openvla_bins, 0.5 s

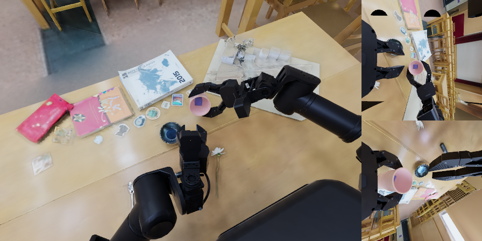R 54 -62 735, -80 21 56, -49 -78 -40, 77. L 34 31 653, -2 -50 86, 100 -2 1, 39. Camera 741, 0 -43 -90

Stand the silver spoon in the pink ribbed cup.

107 142 115 84 129 139 86 89 169 121 82 130 122 94
